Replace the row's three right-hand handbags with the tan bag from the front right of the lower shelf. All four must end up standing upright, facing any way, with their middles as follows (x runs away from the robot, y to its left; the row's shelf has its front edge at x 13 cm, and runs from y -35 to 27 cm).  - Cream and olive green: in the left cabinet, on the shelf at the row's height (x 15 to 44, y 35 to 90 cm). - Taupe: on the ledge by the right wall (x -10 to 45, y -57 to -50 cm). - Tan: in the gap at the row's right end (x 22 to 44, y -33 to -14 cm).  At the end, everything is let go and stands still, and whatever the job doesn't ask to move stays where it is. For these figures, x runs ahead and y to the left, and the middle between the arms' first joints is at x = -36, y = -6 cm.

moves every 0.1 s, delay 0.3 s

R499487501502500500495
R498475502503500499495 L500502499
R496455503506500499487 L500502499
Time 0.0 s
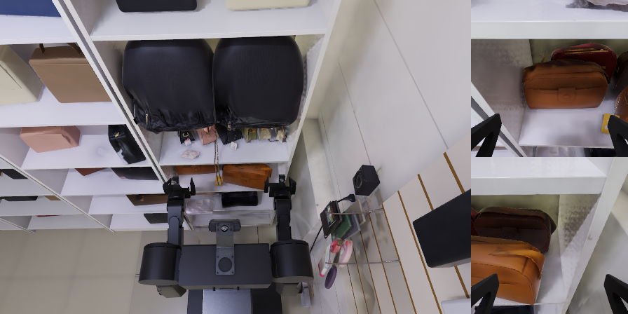C559 R547798400501535594600499499099e558811284 L429798398497534594600501503099e422811281

R495439507509500499490
R495431507511500499485
R494433506510500499490
R494437510510500498486
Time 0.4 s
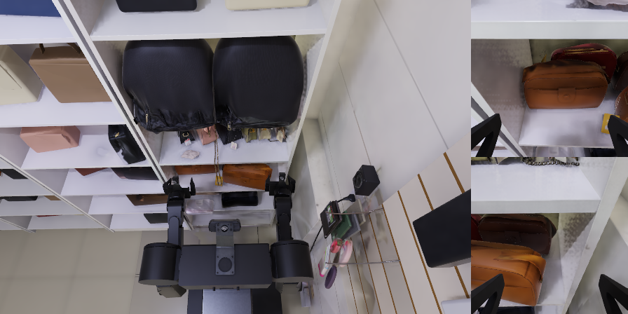C559 R547790400501534594600499499086e558811287 L429798398497534594600501503099e422811281

R493438516510501498491
R494451522508502498491
R492462526507502499500
R492479531503503499500
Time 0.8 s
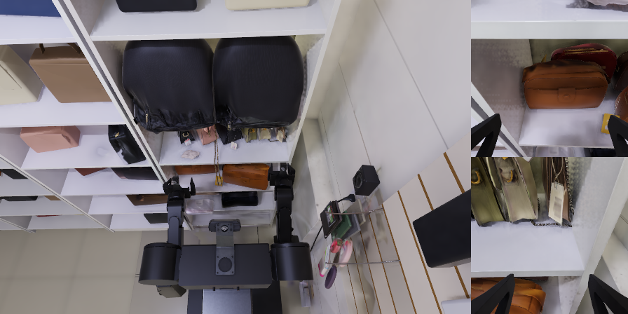C559 R546767404503524597600497498066e558810301 L429798398497534594600501503099e422811281

R493490535500504499500
R494497524
R494499521500501500500
R496500521500502500500
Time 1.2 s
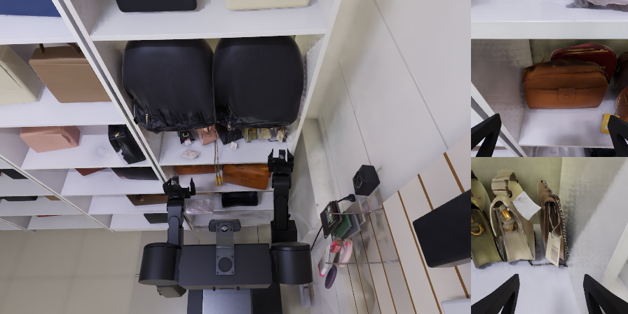C559 R545753413508515599600494492060e555806317 L429798398497534594600501503099e422811281

R495500523499502500500
R494497519
R495500512e503495510
R495500510500501500500e504495508
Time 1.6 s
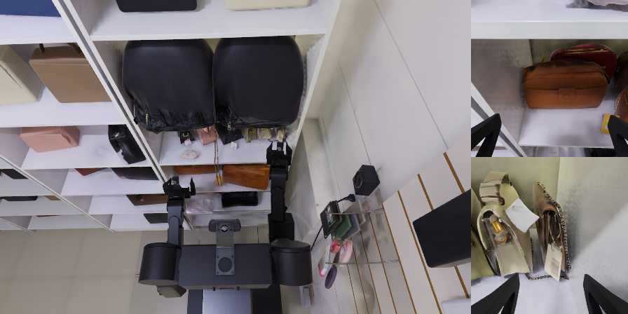C559 R545752421512515598599494489060e553804323 L429798398497534594600501503099e422811281

R495499510
R498498511500501498500
R500498511
R499498511500502498500
